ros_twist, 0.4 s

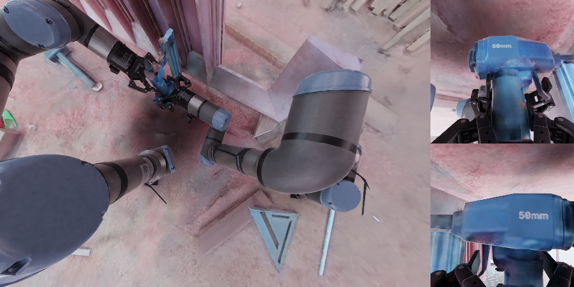R 377 297 192, 47 87 -17, -88 48 0, 87. L 353 280 231, -26 -66 -70, 93 -37 0, 50. Camera 94 40 740, 11 3 -99, 9 -100 -2

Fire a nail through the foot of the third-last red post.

right_twist: {linear: {x: -0.004, y: 0.002, z: 0.001}, angular: {x: 0.00, y: 0.00, z: 0.01}}
right_gripper: {position: 0.065}
left_twist: {linear: {x: 0.003, y: -0.002, z: 0.000}, angular: {x: 0.00, y: 0.00, z: 0.00}}
left_gripper: {position: 0.011}
